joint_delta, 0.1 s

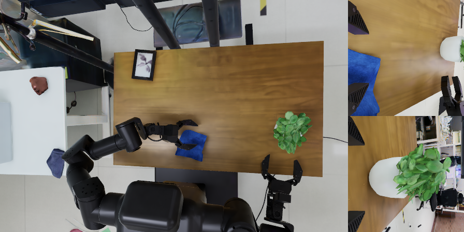R joints 79 -20 -12 -109 -32 -43 1, 143 -449 42, 93 -16 -34, -17 -99 0, 108. L joints -25 49 -62 -131 27 43 -30, 216 -63 35, -9 -76 -65, -99 3 10, 86. Camera 310 -182 1126, 0 21 -98, 1 -98 -21

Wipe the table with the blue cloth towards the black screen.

R505480511503496488482500 L512498487494485498516516
